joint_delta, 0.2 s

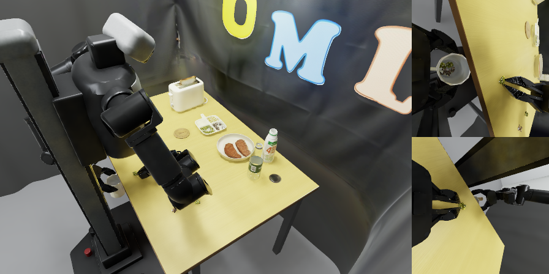R joints -23 -37 80 -100 4 -6 58, 40 51 12, -60 58 -55, 69 72 0, 11. L joints 60 20 -28 -78 -4 -33 22, -62 132 -85, 66 -24 -71, -34 -94 1, 80. Camera -121 -832 962, 41 64 -65, 85 -53 0

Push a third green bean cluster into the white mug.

R509511507491511519491499 L500500500500500500500459
